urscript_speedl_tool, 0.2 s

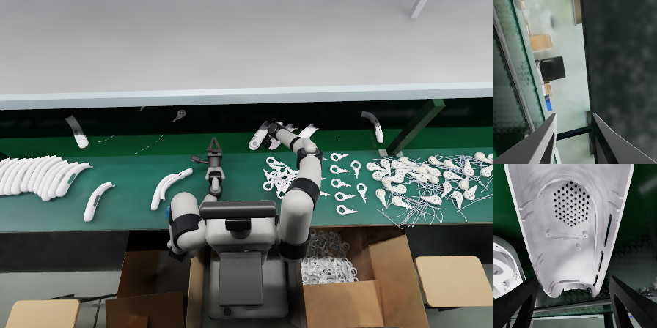R 170 1158 786, 40 85 35, -67 1 74, 62. L -175 1053 677, -5 -22 97, 13 -97 -21, 29. Camera 1194, -2 89 46, 100 2 0

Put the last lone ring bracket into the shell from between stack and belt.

speedl(in_tool([0.003, -0.001, -0.048, -0.01, -0.02, 0.02]), a=5) # right
rq_move(70) # right
speedl(in_tool([0.000, 0.000, 0.000, 0.00, 0.00, 0.00]), a=5) # left
rq_move(170) # left
